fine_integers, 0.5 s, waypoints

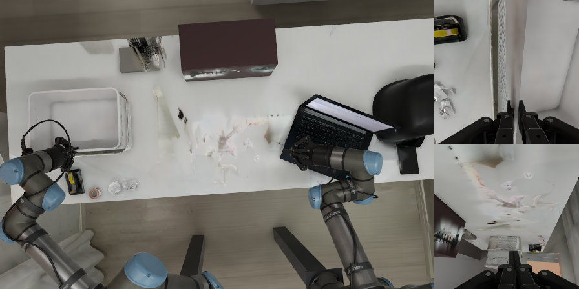R 611 -150 248, 20 77 -61, -98 20 -7, 0. L 690 643 213, 23 -23 -95, 97 2 23, 8. Camera 611 111 1552, 4 -1 -100, -9 -100 0
61108,-15013,24832,-14920,17592,6560,0,68978,64320,21285,19983,19759,-72,787

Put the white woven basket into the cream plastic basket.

61097,-15020,24814,-14917,17599,6560,37,68562,64348,19634,19855,19605,98,49
